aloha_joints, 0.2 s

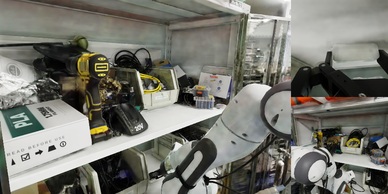R joints 3 64 1 -89 3 200 -4, 815 47 20, 72 4 -69, -5 100 0, 76. Camera 165 446 536, 87 -45 -20, -46 -89 2
[0.049, 1.121, 0.015, -1.559, 0.050, 3.496, -0.072, 0.86]

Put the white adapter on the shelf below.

[0.050, 1.109, 0.015, -1.578, 0.051, 3.502, -0.072, 1.00]
